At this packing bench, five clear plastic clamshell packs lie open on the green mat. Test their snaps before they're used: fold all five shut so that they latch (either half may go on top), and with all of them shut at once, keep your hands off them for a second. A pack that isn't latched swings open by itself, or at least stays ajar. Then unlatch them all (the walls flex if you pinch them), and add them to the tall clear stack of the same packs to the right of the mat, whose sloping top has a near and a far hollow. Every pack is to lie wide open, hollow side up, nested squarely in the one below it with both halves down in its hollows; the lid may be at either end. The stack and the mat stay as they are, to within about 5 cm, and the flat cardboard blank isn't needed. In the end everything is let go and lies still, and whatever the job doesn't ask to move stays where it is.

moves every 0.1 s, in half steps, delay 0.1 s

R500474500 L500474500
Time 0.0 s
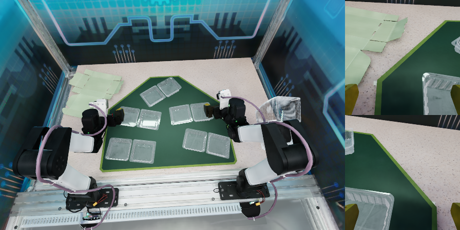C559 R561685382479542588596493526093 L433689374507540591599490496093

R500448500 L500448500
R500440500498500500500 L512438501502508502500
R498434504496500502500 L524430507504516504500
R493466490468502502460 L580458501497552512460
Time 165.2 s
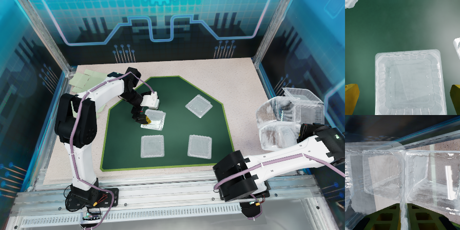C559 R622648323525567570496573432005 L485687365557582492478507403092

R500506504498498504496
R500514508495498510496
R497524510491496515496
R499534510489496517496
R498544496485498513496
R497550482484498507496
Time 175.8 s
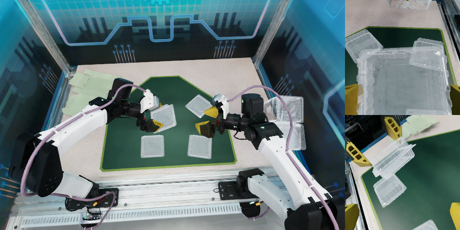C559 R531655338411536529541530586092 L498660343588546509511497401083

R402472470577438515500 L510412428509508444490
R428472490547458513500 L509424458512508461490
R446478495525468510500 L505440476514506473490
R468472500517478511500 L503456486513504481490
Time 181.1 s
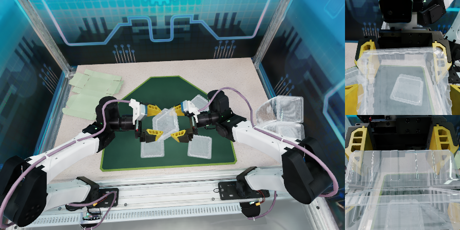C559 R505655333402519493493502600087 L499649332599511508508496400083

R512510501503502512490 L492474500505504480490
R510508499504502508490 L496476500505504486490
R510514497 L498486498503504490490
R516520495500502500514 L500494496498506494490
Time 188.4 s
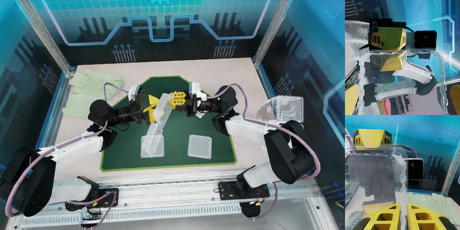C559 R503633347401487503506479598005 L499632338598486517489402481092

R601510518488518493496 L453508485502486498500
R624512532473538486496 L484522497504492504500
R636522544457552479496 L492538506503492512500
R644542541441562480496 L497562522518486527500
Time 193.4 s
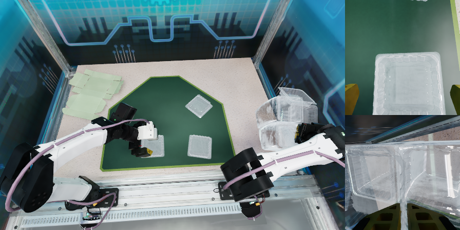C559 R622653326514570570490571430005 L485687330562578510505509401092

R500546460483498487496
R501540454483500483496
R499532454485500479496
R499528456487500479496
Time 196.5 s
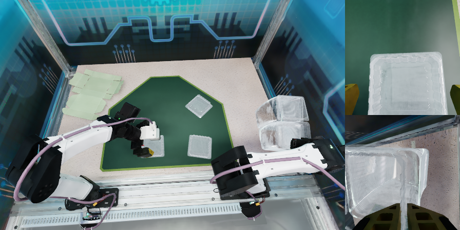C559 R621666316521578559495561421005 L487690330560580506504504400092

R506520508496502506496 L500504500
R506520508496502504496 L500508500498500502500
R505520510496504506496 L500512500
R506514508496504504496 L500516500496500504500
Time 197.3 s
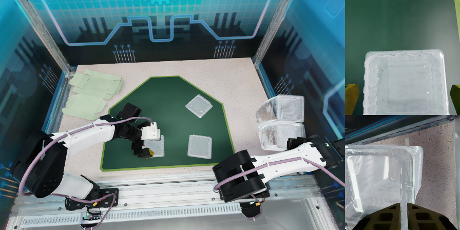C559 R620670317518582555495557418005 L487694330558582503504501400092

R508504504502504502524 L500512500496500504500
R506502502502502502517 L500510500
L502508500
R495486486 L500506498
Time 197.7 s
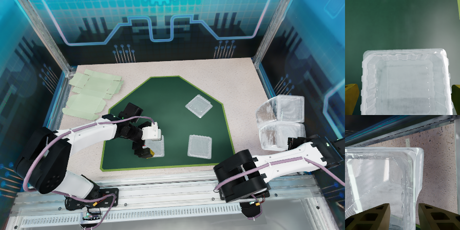C559 R621671317518581555493557418028 L487695330557582501504499400092

R492472473 L500504498
R488454471 L500504500
R483434477 L500504500
R482414499500492498500 L500504500
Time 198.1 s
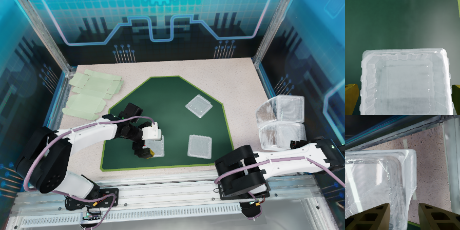C559 R622669313519582553489556418028 L487695330557582501504499400092

R481406513498492500500
R480406525496494502540
R480416525494500504540
R482430525490506507540
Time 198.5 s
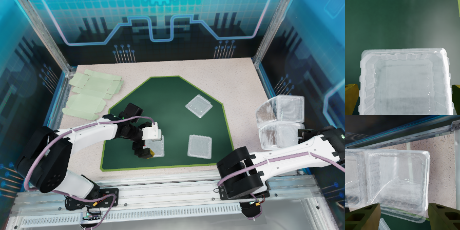C559 R622654316521581555497556417057 L487696330556583501503498400092

R486436525488510507526
R491444523488512505516
R495452516488514503500
R496470502490514503500
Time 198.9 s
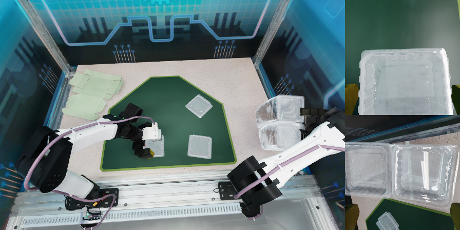C559 R620645324519583552497553415092 L487696330556583500503498400092

R496480492492514502500
R497488486494510502500
R495490486494506500500
R495488488
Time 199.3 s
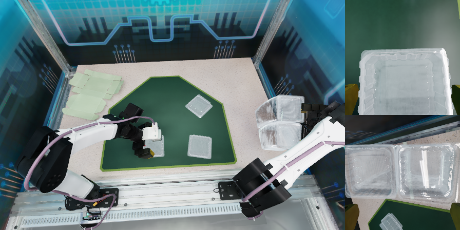C559 R620644325520585549493551414092 L487696330556583500503498400092

R495486490
R496488494
R496494496
R496500498
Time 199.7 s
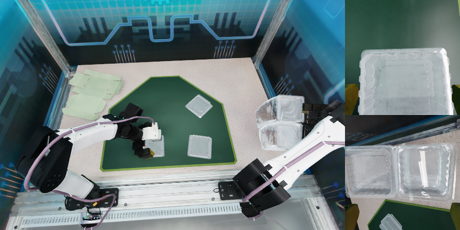C559 R620642324521586547492550414092 L487696330556583501503498400092

hold
hold
hold
hold
R481502513504484498500 L500500500500500500475
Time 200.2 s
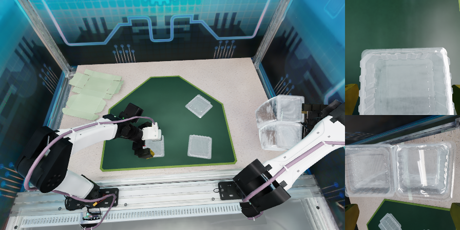C559 R620642323521586547492549413092 L487696330556583501504499400092

R458504528508466496500 L500500500500500500475
R421512547515436491500 L500500500500500500484
R390520563523412489500 L500500500500500500486
R369522572531394486500 L500486500500500500486
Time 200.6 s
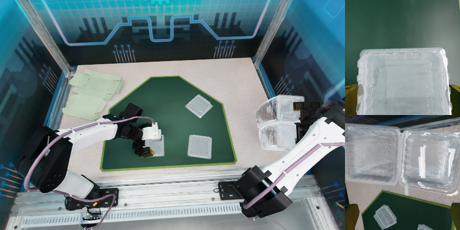C559 R612643327514585551508550414092 L487696330556583501504499400083

R367516578539386482500 L500472500500500500486
R361512578549380481500 L502432500
R355508575559376480500 L502396496
R354504565567376482500 L510372497499496490490
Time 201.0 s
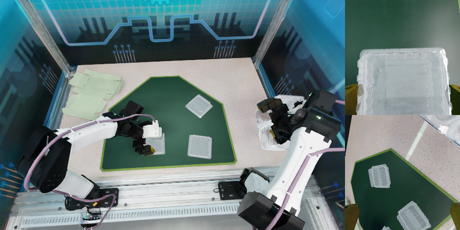C559 R589648336484577561554559440092 L488692332557582502503500400083

R352498559573376482500 L516366495497492480490
R353492545581380485500 L532372496495486452490
R350488535589380487500 L552372501493482423490
R353484519597384490500 L552370499496488408490
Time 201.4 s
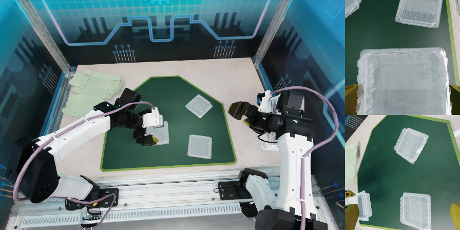C559 R569652342453565559577564491092 L492675335563577507507504400083

R353480511603388492500 L544368501498496404490
R358478497608392497500 L529374488503506410490
R359478487614396501500 L522378475509516418490
R364478470624398507500 L512400471512516437490
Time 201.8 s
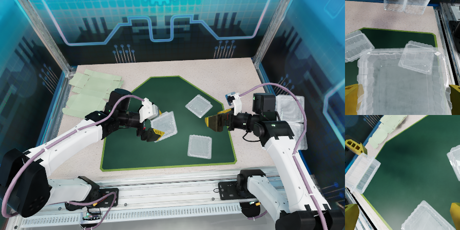C559 R542654341421545542561547564092 L499659336590542511514496401083

R365476454633398514500 L506418474511516455490
R384476461605420516500 L499440482510510471490
R403474476577440517500 L495460486509508483490
R430472490547460515500 L491474485507504488490
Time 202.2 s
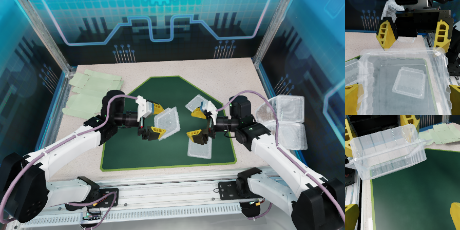C559 R521656334406529516520512597092 L501650334597523507509496400083

R448478497525470510500 L489482487504504492490
R470476500517480509500 L489484487504502492490
R482468501517484511500 L489486489504502494490
R492472496515488511500 L491488491504502494490
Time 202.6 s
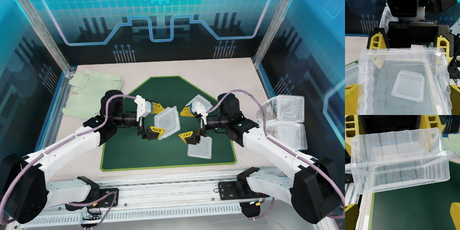C559 R514656334404527506508505600092 L501649333598521507507496400082

R492476496513488509500 L494492496
R494478496513490509500
R494478496513490509500
R496482496512492507500
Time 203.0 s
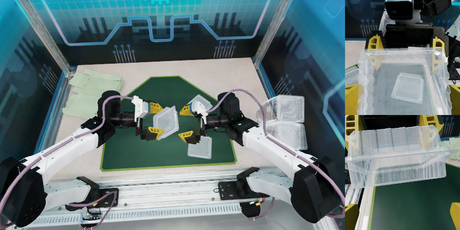C559 R514655334403525505506502600092 L500647332598518506506498400082

R496488498508494504500
R498494500
hold
hold
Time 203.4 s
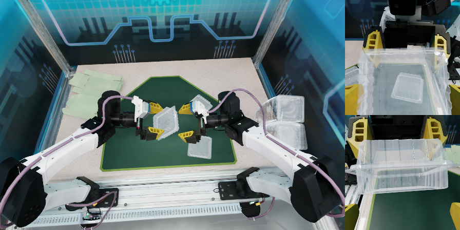C559 R513653333403523502502498600092 L500647332598518506506498400082

hold
hold
R490500503498498500500
R480498505498496498500
R468496502496492498500
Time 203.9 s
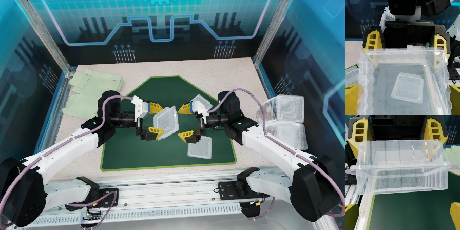C559 R512653334403523502501498600092 L500647332598518506506498400082

R462494500496488498500
R466498496496490498500
R472502492496492498500
R484502493
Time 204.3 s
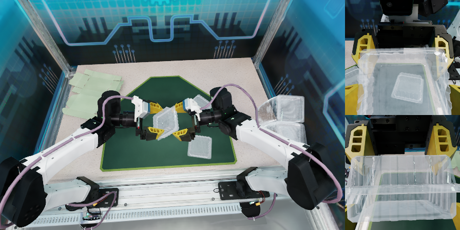C559 R507652334403523495495499600092 L500647332598518506506498400082

R492502498
R496500498
R496500498
R496500498
R496502498
R496500498
hold
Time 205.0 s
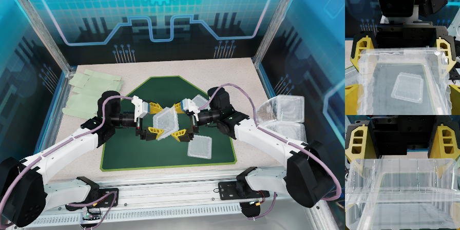C559 R506652333403524494494500600092 L500647332598518506506498400082

hold
hold
hold
hold
R500500498498500500473
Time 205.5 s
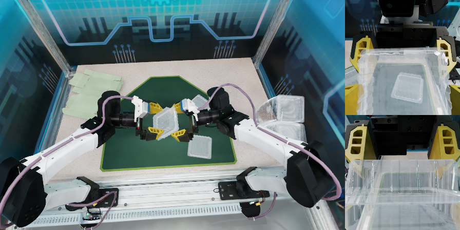C559 R505652333403524494494499600092 L500647332598518506506498400082

R500500498498500500473
R500502498500498500479
R500502498498498500480
R500502498500498500480
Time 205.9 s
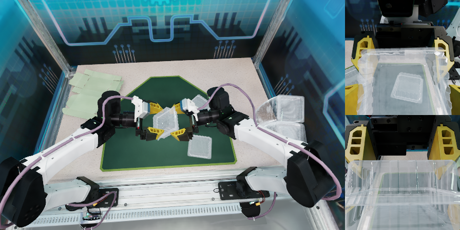C559 R505652333403524494494500600087 L500647332598518506506498400082

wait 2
R502502498498498502490
R502504498 L500500500500500498490
R506514498500500508490 L494496500501500486490
R510522497499500514490 L490494499501500476490
R514526497499500518490 L486488499504500468490
R516522501503500520490 L486478503506500464490
R514512503503500516490 L490472505508502472490
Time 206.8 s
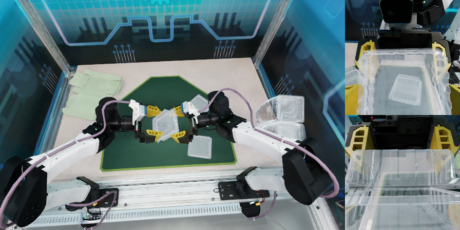C559 R505655332402519493493502600087 L498649331599510507507496400082

R512508501503500510490 L494472506507502480490
R510504499504500506490 L496472504505502488490
R510512497 L498482500502504492490
R516518497500504500514 L500490500500504494490
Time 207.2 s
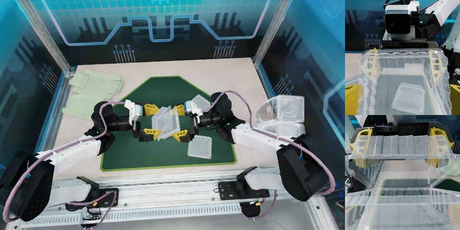C559 R506654334401513493493500600087 L497647332600501508508498400082

R522520495500506500507 L500494500
R554520499500512500506 L500496498
R582510503504520502500
R597488512510528507500 L500500504490500499490
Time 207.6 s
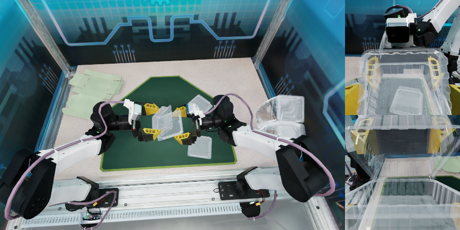C559 R510657333401512494494501600093 L497645332600498506506498400082

R595480514513532509500 L502502506476500499490
R579464525513534511500 L504494508450502493490
R568448536513534515500 L505482510429502488490
R531426548515522517460 L505470512405504482490
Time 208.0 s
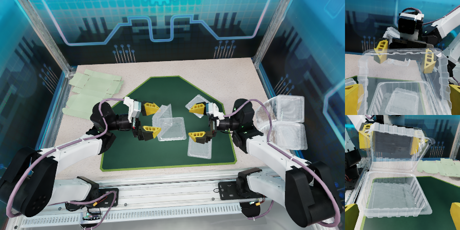C559 R524652336401506509509493599093 L498644333600497507506484401082

R503418552517510519460 L507458514387504477490
R475418551517498521469 L509450517375504474490
R463412552521492521488 L511444523371502474490
R452424533523490521494 L510442527379498475490
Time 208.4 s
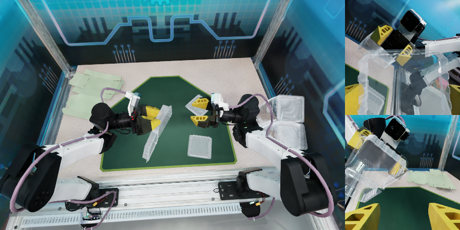C559 R524643343401498511511489599046 L498641334599492507500434425082

R449438521521494519500 L510444527387498475490
R455454511515498517500 L511452521413498479490
R463462514511504515500 L507456516435496484490
R481466523507512512500 L505460512463496488490
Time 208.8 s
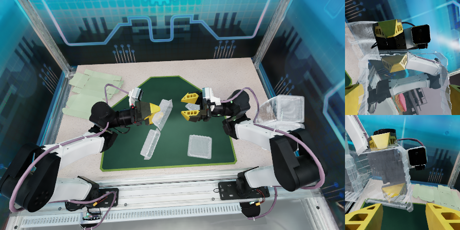C559 R514638343400491498499481598043 L499637336598488513492405470082

R492472528503516510500 L506464508482496493490
R502476530502518508500 L506468506494496496490
R504478532500518508500 L506470504500496496490
R502480532498518506500 L504472502502494496490
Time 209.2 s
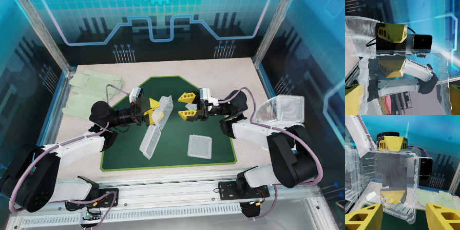C559 R512636342401489495498477597043 L499636337598487514490402483082

R502482532498518506500 L504474502504494498490
R502486528496516506500 L504478502504496498490
R503492522496512504500 L502486504
R503496516496508502500 L502500504
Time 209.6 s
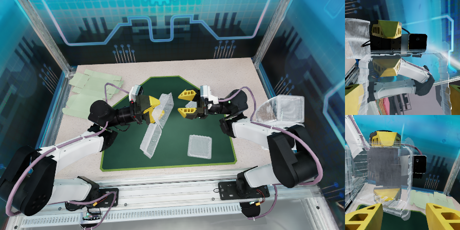C559 R512635344401487500503477597043 L499632337598485516488402481082

R503498510 L502506502
R502500504 L500504500
hold
hold
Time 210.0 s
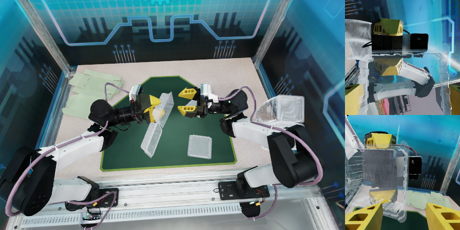C559 R512634345401486503506478597043 L499632338598486517489402483082

hold
hold
hold
hold
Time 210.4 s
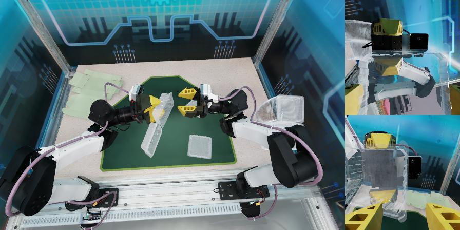C559 R512634345401486503506478597043 L499632338598486517489402482082

hold
hold
hold
hold
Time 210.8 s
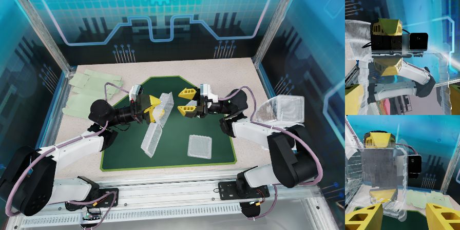C559 R512634346401486503506479598043 L499632338598486517489402482082

R482496499
R462494500
R448492501
R438496504
R457504509
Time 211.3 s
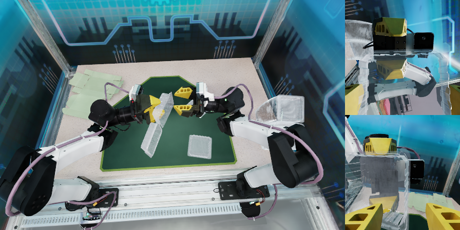C559 R508632345401486501504479598043 L499632338598486517489402482082

R475508511500506500500
R489508509502506500500
R492506506
R492506502
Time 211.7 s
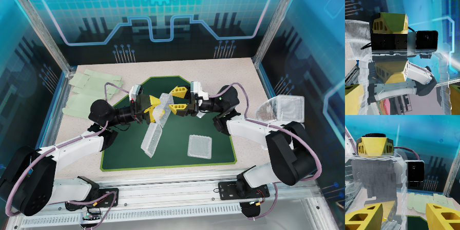C559 R504632346401486502505481598043 L499632338598486517489402482082

R492504500
R494504500
R496502500
hold
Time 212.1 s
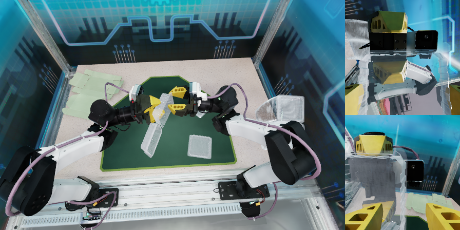C559 R504633346401486503506479598043 L499632338598486516489402482082

hold
hold
R500500498500500500460
R500500498500500500460
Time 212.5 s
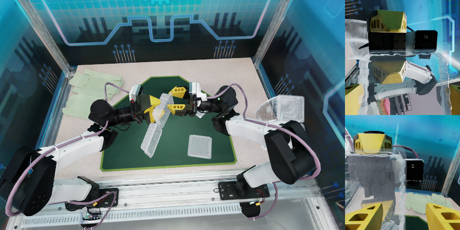C559 R503633346401486503506479598031 L499632338598486516489402481082

R500500498500500500481
hold
hold
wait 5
L500500500500500500514
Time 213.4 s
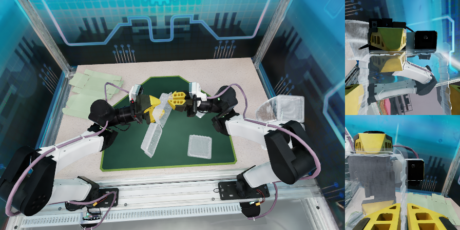C559 R503633346401486503506479598005 L499632338598486516489402481082

L500500500500500500511
L500502500500500500508
hold
hold
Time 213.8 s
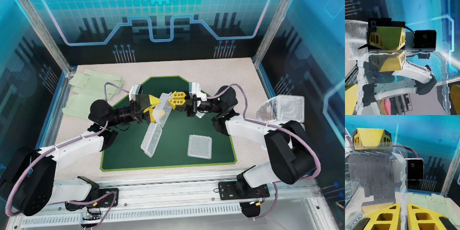C559 R503633346401486503506479597005 L499632338598485516488403480092

hold
L492506500498498500500
R502502498 L484506499498494500500
R524504497 L452512491500486500500
R546508497 L423514487502476498500
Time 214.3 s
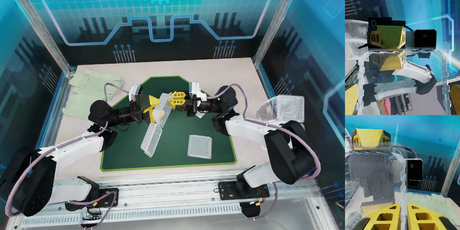C559 R503633346401486503506479597005 L499632337598485516488403480092

R578506509494508496496 L430510492502478498500
R601494520492518494496 L462504496502488498500
R624488534481534487496 L488506501
R636498542465548482496 L494510502
